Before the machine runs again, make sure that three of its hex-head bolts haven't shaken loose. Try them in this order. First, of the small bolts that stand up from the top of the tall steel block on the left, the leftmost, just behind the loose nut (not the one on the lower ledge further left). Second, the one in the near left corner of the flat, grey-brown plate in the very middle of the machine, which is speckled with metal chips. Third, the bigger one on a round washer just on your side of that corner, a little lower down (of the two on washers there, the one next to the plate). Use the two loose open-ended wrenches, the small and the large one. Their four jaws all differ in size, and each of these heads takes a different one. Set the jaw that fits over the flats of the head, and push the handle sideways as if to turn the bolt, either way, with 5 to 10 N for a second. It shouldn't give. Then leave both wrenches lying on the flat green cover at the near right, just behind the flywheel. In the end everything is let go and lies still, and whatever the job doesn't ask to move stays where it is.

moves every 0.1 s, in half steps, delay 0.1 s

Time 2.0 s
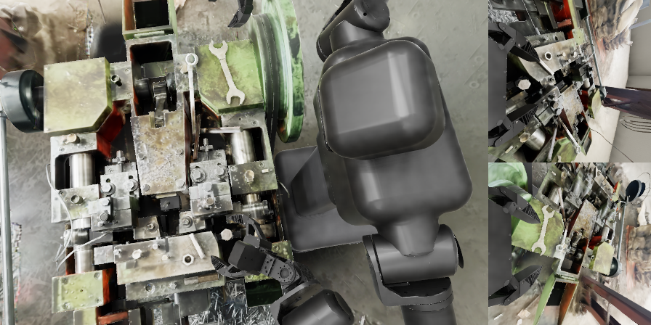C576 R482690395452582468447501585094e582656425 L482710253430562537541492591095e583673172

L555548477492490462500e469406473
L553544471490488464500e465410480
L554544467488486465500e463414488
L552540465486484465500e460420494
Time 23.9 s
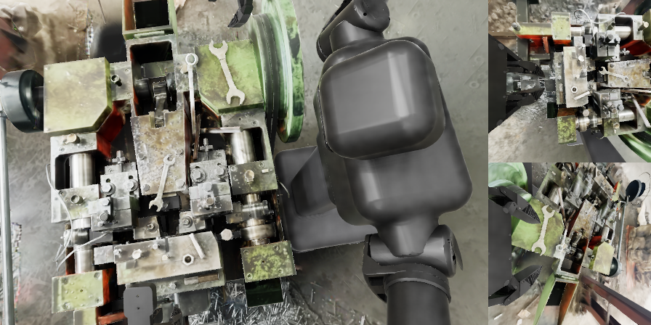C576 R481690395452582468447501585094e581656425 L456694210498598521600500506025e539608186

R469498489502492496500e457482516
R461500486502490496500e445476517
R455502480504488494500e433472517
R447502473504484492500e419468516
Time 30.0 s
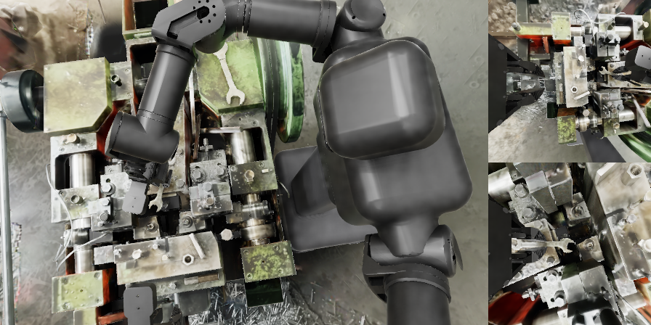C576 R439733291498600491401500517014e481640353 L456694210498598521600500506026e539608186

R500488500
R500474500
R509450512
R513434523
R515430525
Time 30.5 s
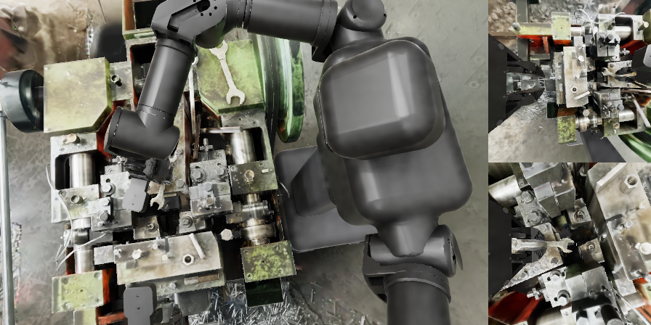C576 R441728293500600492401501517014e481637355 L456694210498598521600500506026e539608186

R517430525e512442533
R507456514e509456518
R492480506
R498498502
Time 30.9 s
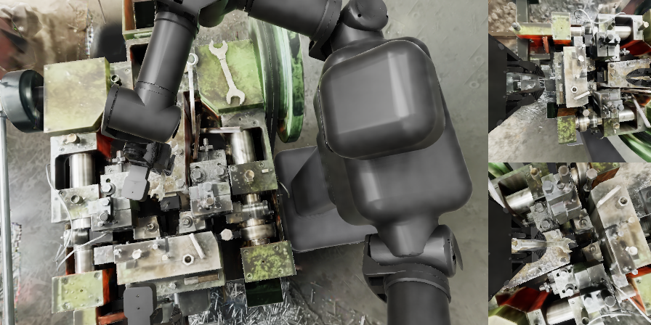C576 R444718296499600491401501517014e483629361 L456694210499598521600500506026e539608186

R498496500
R498496500
R498496500
R498496500
R498496500
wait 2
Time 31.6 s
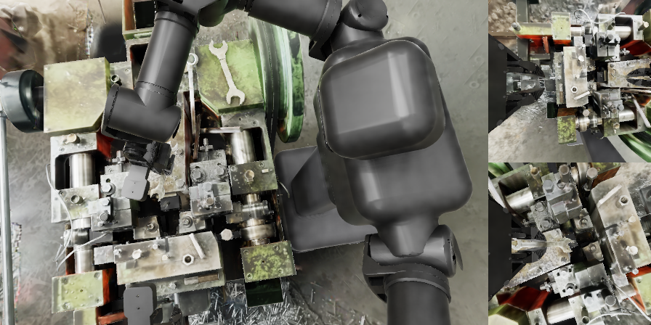C576 R444717297499600491401500517014e483629361 L456694210499598521600500506026e539608186

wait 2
R507506512502498500490e500498508
R524524541506496500490e504496532
R546544574508496498490e509496556
R566552591510496496490e513496569
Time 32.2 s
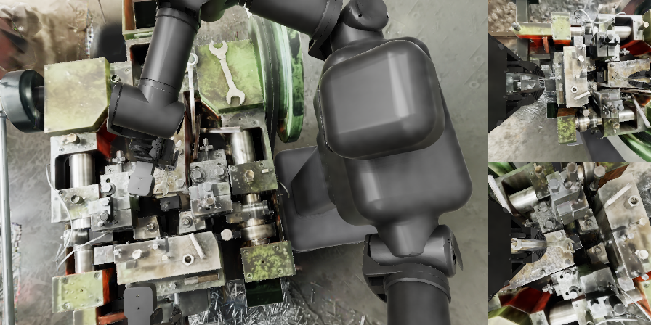C576 R447720302499600494401500515014e483629365 L456694210499598521600500506026e539608186

R570548585508496496490e515498565
R553532554504496496490e512498543
R523512523e505498518
R504500504
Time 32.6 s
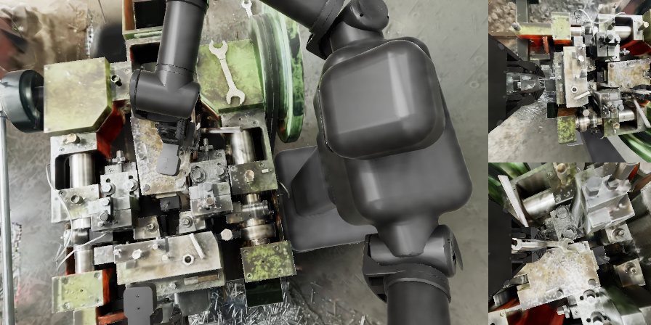C576 R459729316502600498401502513014e486628376 L456694210499598521600500506026e539608186

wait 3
R498502496
R498504494
R500506494
R502508494
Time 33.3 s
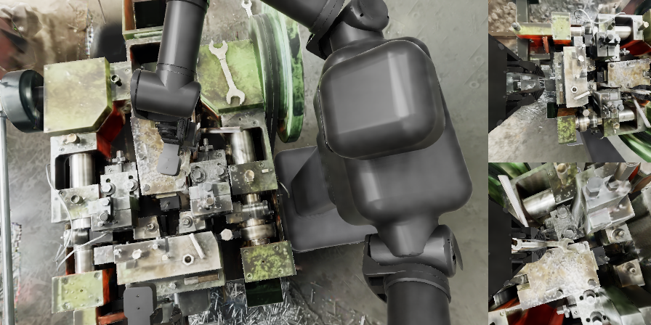C576 R459729316501600498401502513014e486628376 L456694210499598521600500506026e539608186

R500508494
R500508494e499490488
R500506494e499488488
R496504496
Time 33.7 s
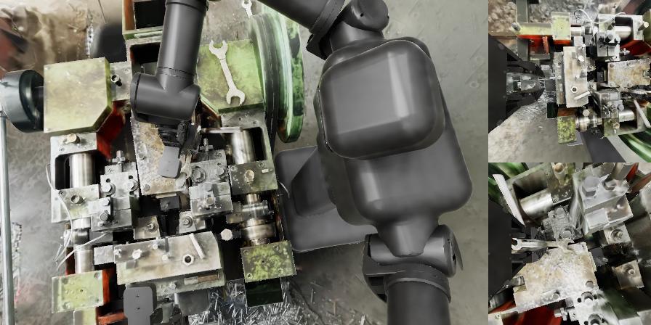C576 R459730314502600498401502513014e485628374 L456694210499598521600500506026e539608186

R496502494
R498504494
R498504494
R500504492
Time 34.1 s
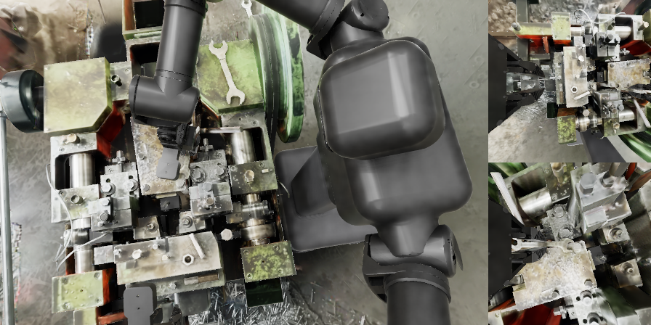C576 R458730313501600498401502513014e485627372 L456694210499598521600500506026e539608186

R502504494
R502504494
R502504494
R500504492
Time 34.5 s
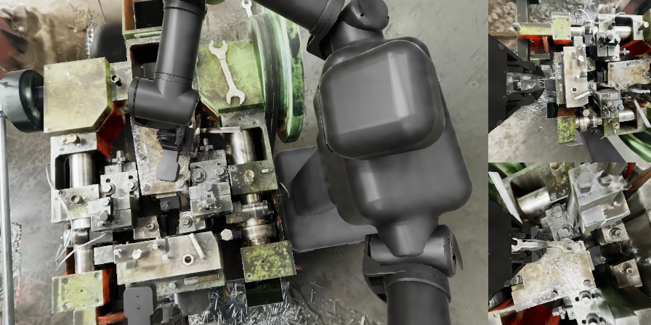C576 R458730313502600498401502513014e485627371 L456694210499598521600500506026e539608186

R500502492
R500502494
R500502494
R500502492e500492490
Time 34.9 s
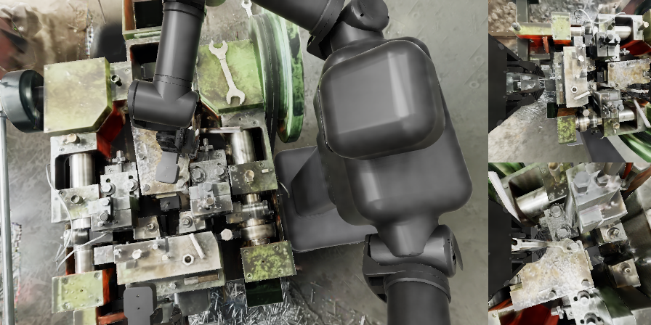C576 R457730312501600498401502513014e485627370 L456694210499598521600500506026e539608186

R498502490e499492488
R496500494
R498500494
hold
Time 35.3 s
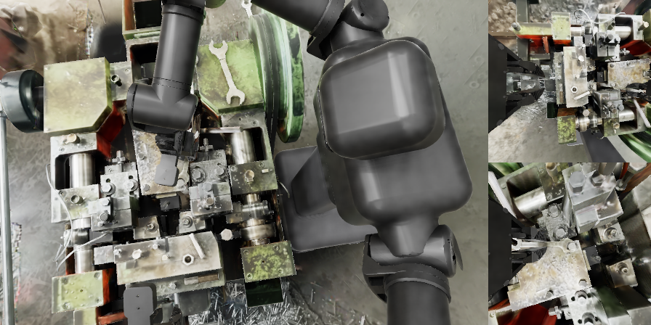C576 R457731310502600498401502513014e484627368 L456694210499598521600500506026e539608186

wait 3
R502502500
R506502500
R508502498500502500490
R510502498
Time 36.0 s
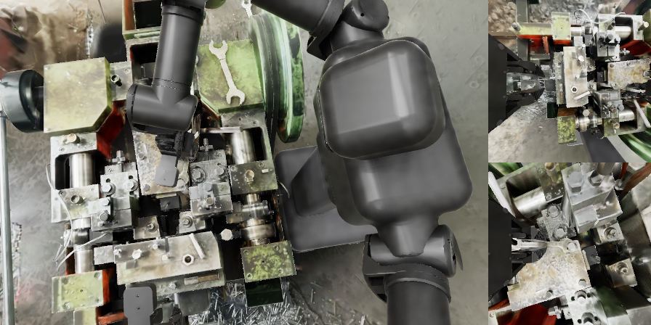C576 R457731310501600498401501513014e484627368 L456694210499598521600500506026e539608186

R512502497500504498490
R514502495
R514504495
R514504495500502498490
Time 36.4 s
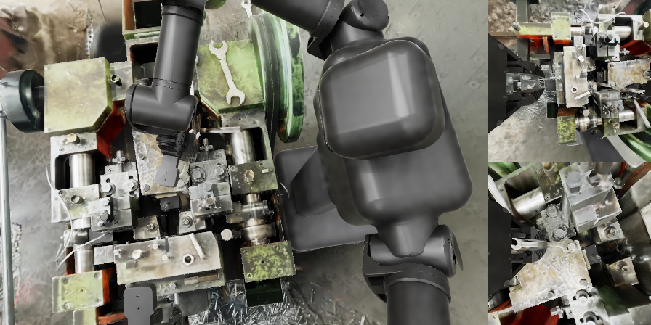C576 R458731310500600498401501516014e484627368 L456694210499598521600500506026e539608186

R516504493
R518504493498504496490
R520504493
R518504493e500494496
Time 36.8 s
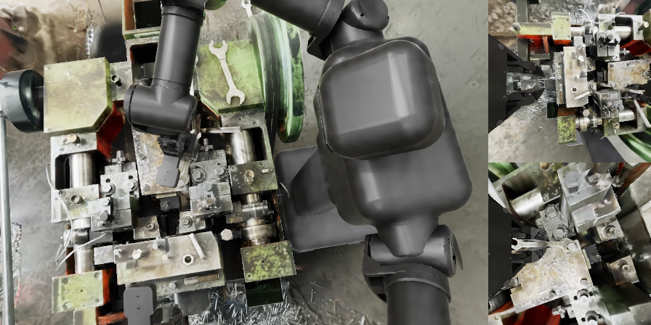C576 R458731309499600498402500518014e484627368 L456694210499598521600500506026e539608186

R516504495e500492494
R516502495
R516502495
R516502495
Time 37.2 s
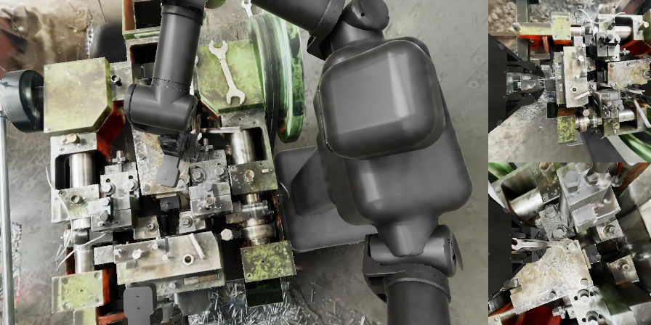C576 R458731309500600498402500519014e484626368 L456694210499598521600500506026e539608186

R516502495
R516502495
R516502495
R516502495
R516502495
R516502495
R516502495
R516502495
R516502495
R518502493500502496490
R522502493500506496490
R522502491500508496490
R522502491500510496490
R520502491500506496490
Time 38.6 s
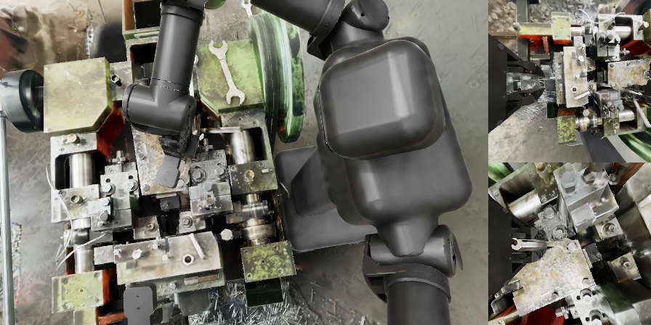C576 R459731309499600499403499524014e484626367 L456694210499598521600500506026e539608186

R520502491498506496490
R521502489498508496490
R521502489498510494490
R519502489498508494490
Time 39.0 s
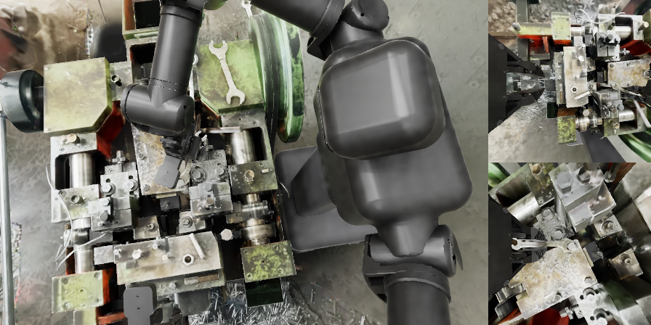C576 R460731309499600499405499530014e484626367 L456694210499598521600500506026e539608186

R516502491
R514502491
R514502491
R514502491
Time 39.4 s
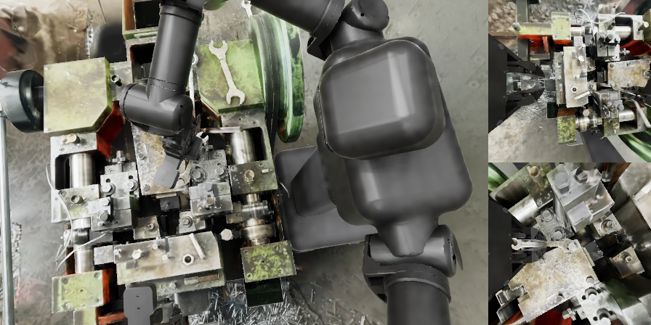C576 R461731308499600499406500533014e484627367 L456694210499598521600500506026e539608186

R514502491
R514502491
R514502491
R514502491
R514502491
R514502491
R514502491
R514502491
R516502491
R516502491
R516502491
R516502491
R516502491
R516502491
R516502491
R516502491
R516502491
R516502491
R516502491
R516502491
R516502491
R516502491
R516502491
R516502491
R516502491
R516502491
R508502496498492496490
R502502498498488496490
R500500498498488496490
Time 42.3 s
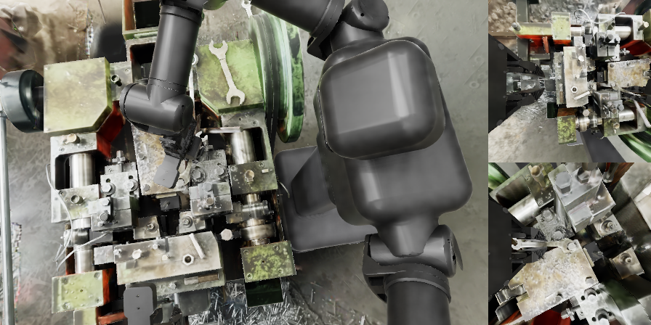C576 R460731309500600498405500530014e484627367 L456694210499598521600500506026e539608186

R498500500500490498490
R496500500500492498490
R494500502500492498490
R494500504500492500490
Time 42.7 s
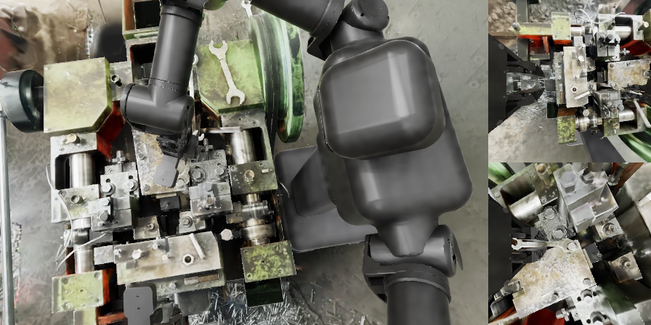C576 R459731309501600498403502524014e484627367 L456694210499598521600500506026e539608186

R496500502
R500492504
R500486506500498500490
R500478510
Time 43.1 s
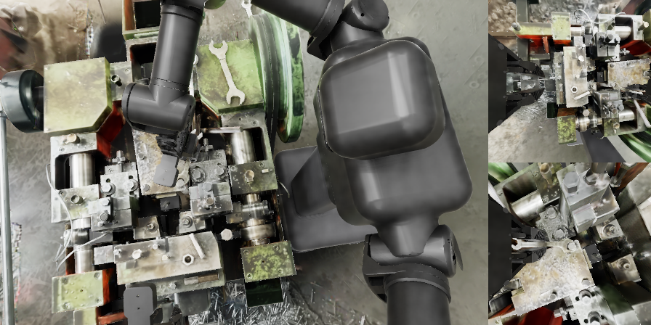C576 R459730310502600498402502521014e484626368 L456694210499598521600500506026e539608186

R503474512
R500482506
R500492500e504486502
Re502490500
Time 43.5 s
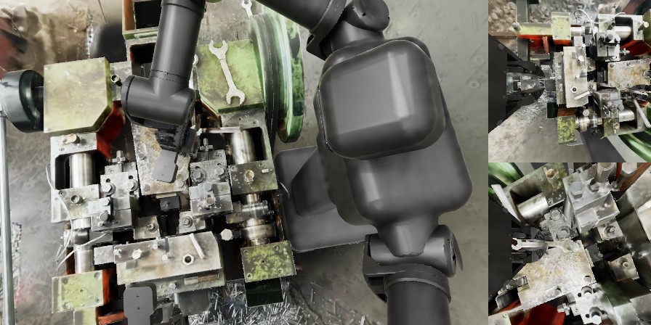C576 R459726311502600498402502520014e485624370 L456694210499598521600500506026e539608186

hold
hold
hold
R496500506500498502490e502496506
R479496521500496506490e509484514
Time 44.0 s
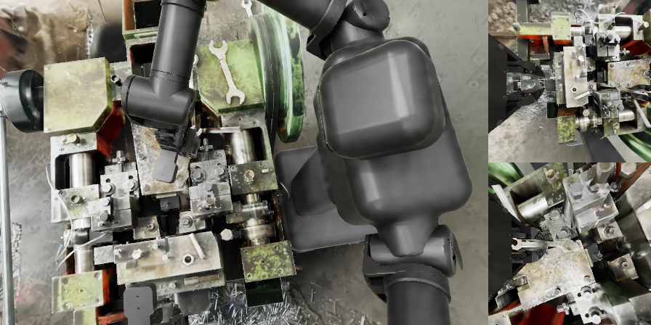C576 R459726311501600498402502520014e486622370 L456694210499598521600500506026e539608186

R460492544501496512490e515470525
R447484569503494516490e526456535
R446480587503488516490e534446544
R453474600503486516490e545442552
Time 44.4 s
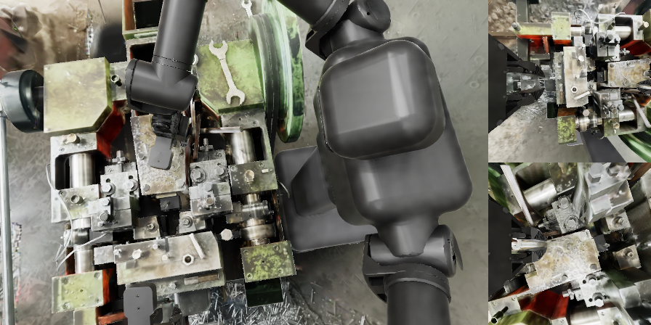C576 R450724321493600498401493514014e490616375 L456694210499598521600500506026e539608186

R473472611505484512490e555442557
R497474612504480506490e563444561
R523478607502478498490e569450563
R549484600500478492490e573458563
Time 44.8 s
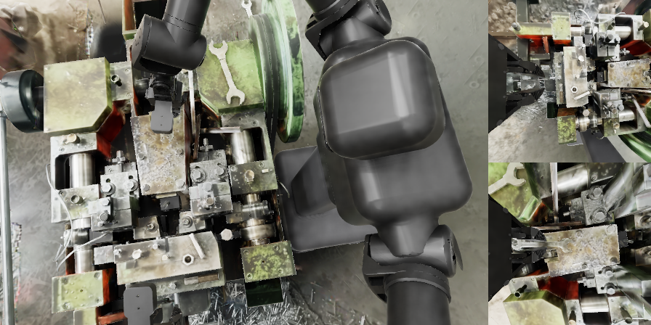C576 R446719342486599498401486499014e501605387 L456694210499598521600500506026e539608186

R568490585497478488490e573468561
R583496568495478486490e571478557
R587500550495478486490e564486549
R582502534495482486490e552492540
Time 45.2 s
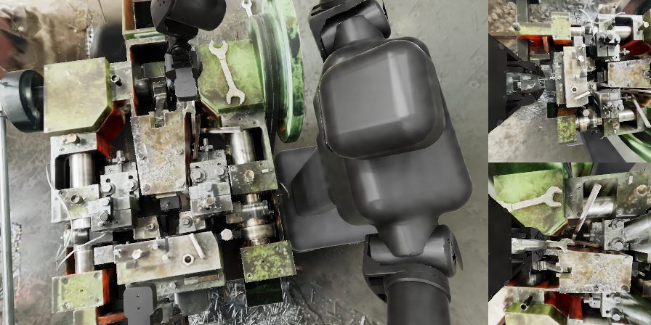C576 R460717358495600495402494482014e514599398 L456694210499598521600500506026e539608186

R565502521493486488490e539496528
R539502512496492492490e525500517
R516500505e508500508
hold
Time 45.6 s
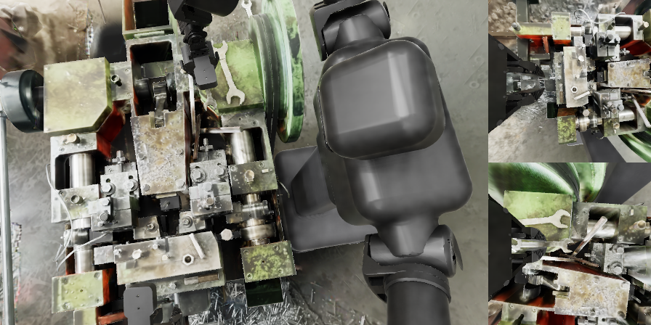C576 R472718362503600492404501473014e522598404 L456694210499598521600500506026e539608186

hold
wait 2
R501510518498496502490e506506508
R509530554498486502490e517514523
R517536565498486498490e517518527
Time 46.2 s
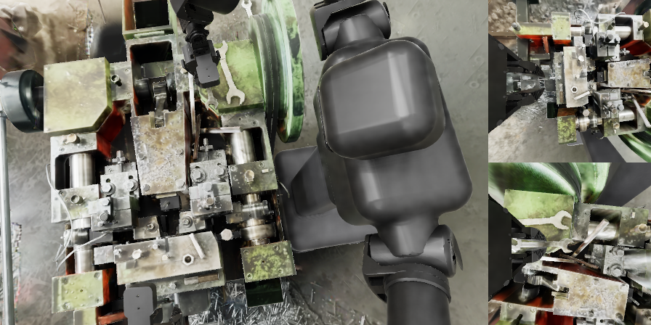C576 R472719364503600491405500469014e523599405 L456694210499598521600500506026e539608186

R514520537e511510515
R502504510
hold
hold
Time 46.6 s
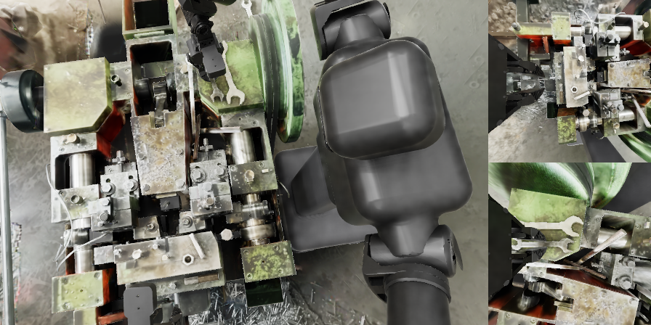C576 R474723371504599490406501465014e525601408 L456694210499598521600500506026e539608186

hold
R498502500
R498506500
R500508498
R500510500
R500510500
R500510500
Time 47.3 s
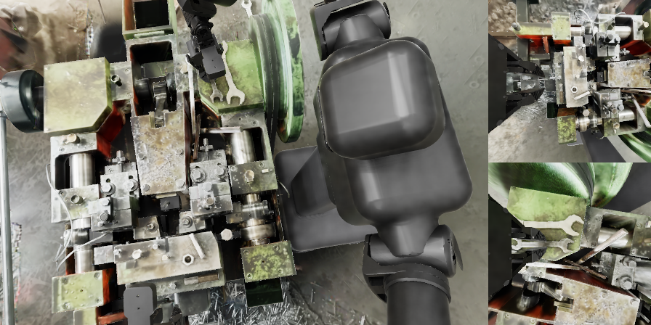C576 R474724371504599490406500465014e524602408 L456694210499598521600500506026e539608186

R502508498
R502508500
R502506500
R502504500
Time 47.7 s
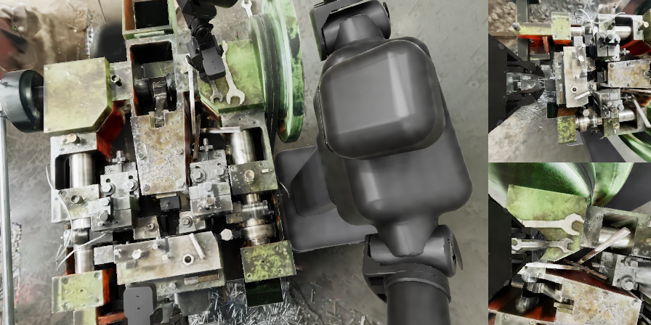C576 R474725371504599490406500465014e523602408 L456694210499598521600500506026e539608186

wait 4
R500502500502500500514
R500502500502500500513
R502500498500500500511
hold
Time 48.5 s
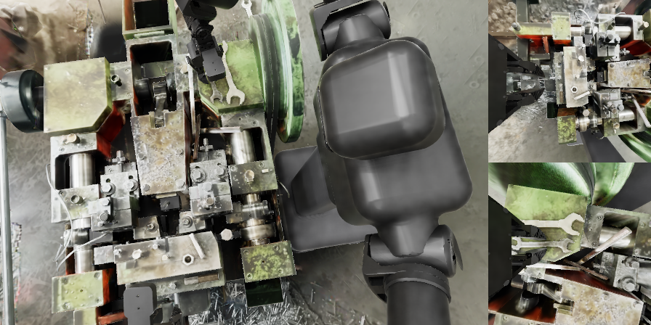C576 R474726371504600491406500465023e523602408 L456694210499598521600500506026e539608186

hold
hold
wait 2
R498488500
R498476500
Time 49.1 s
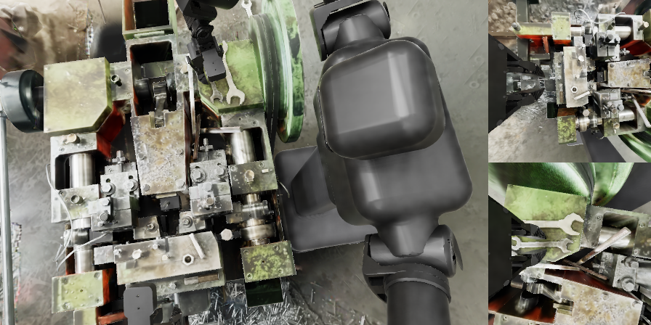C576 R474725370504599491406500465025e523602408 L456694210499598521600500506026e539608186

R514472507496500500500
R531472517494502498500
R529486517494504496500
R519496511
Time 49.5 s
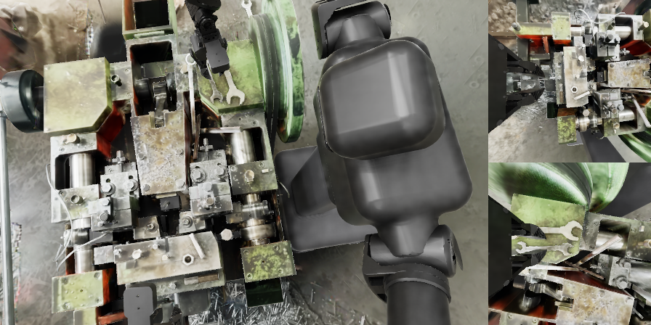C576 R477720372504599488406500466025e529599409 L456694210499598521600500506026e539608186

R516502509496502498500
R516502505
R512502505
R512500505498500500500
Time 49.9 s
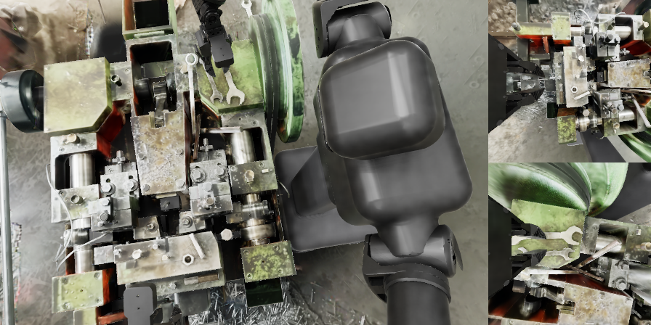C576 R481720374505599485405500467025e532599410 L456694210499598521600500506026e539608186

R510500506496500500500
R508502506
R506502506498502498500
R508502504
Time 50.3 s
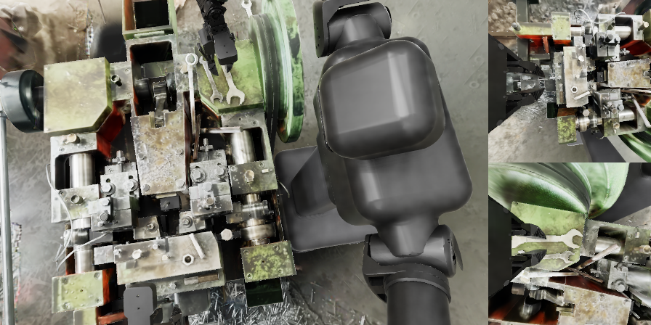C576 R483720375505598483405500468025e534599411 L456694210499598521600500506026e539608186

R506500504
R506500504
R506500504498500500500
R508502504
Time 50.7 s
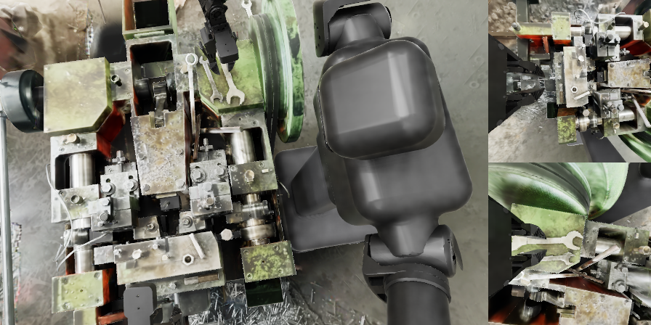C576 R484720375506598483405500468025e535599411 L456694210499598521600500506026e539608186

R508502504
R508500504498500500500
R506500504
R506500504498502498500
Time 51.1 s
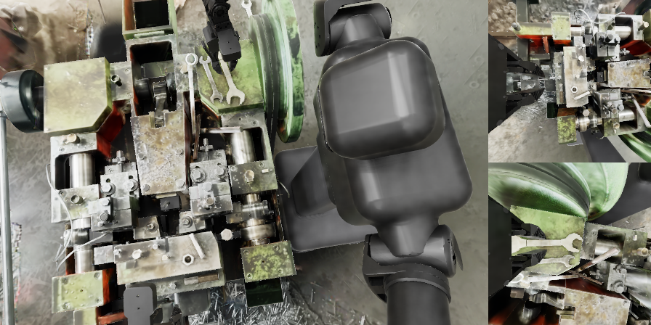C576 R486721376506598481405500468025e536598411 L456694210499598521600500506026e539608186

R506500504
R504500504
hold
hold
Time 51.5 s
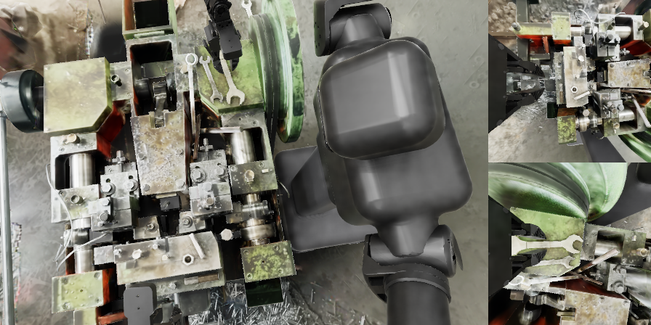C576 R487721376506598480405500469025e537598412 L456694210499598521600500506026e539608186

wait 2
R500504502500500500509
R500506502500500500509
R500508500500500500507
R500510500
